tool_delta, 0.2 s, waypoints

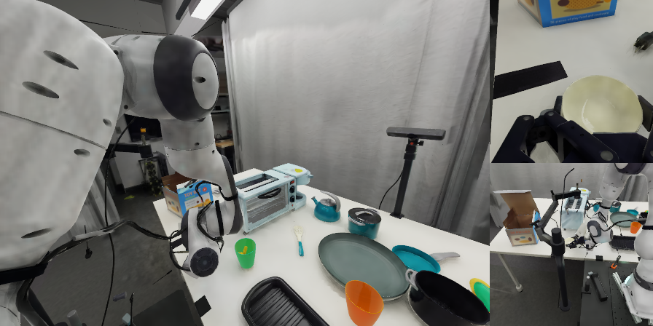R -225 512 603, -28 49 82, 95 0 32, 82. Camera 538, -3 29 96, 100 9 0

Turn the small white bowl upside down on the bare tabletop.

R501500498500500500460
